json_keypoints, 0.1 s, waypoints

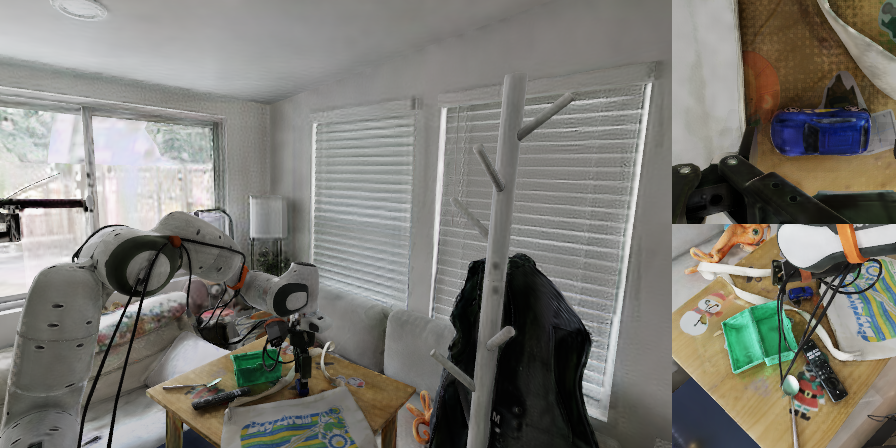R 583 22 28, -2 0 -100, 50 87 -1, 87. Camera -54 -733 618, 71 70 -13, 70 -71 3
{"arm": {"points": [586.4, 22.2, 147.9, 556.7, -24.6, 28.7, 610.2, 68.5, 27.2]}}

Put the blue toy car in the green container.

{"arm": {"points": [588.2, 21.7, 128.1, 561.0, -25.2, 8.3, 613.9, 68.5, 7.9]}}
